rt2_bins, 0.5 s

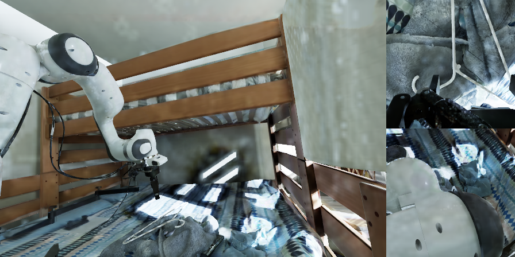R 341 479 268, 11 20 -97, -11 98 19, 88. Camera 383 -376 503, 20 97 11, 98 -19 -9

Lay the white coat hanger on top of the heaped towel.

0 128 128 128 128 128 128 0
